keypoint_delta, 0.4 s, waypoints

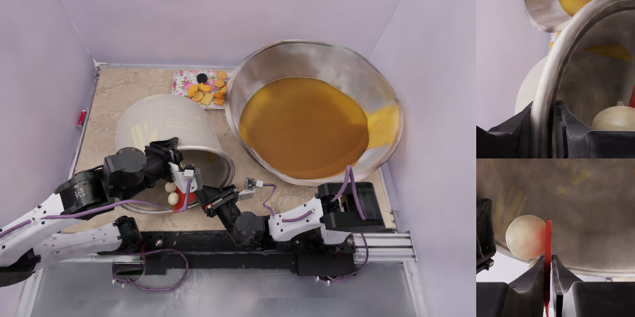R -85 743 285, -55 -3 83, -4 100 2, 5. L -128 643 356, 61 36 70, 12 84 -53, 19. Camera 965, 4 89 45, 100 -4 0

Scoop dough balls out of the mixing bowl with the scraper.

R566470496465512474467501474 L498501500495482512499513492
